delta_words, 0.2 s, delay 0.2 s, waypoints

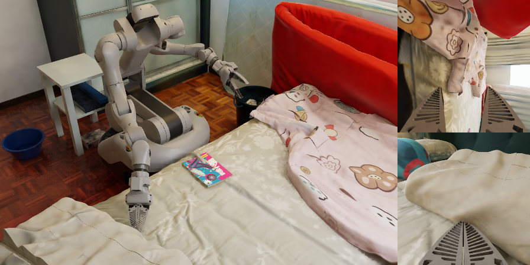R -230 1110 947, 1 53 -85, -100 1 -1, 0. L 257 1026 1933, 62 36 -70, 24 -93 -27, 99. Camera 1550, 0 56 83, 100 0 0

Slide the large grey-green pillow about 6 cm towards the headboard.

R right 7 up 9 away 20 tipaway 0 L near 1 tipaway 1 open 1
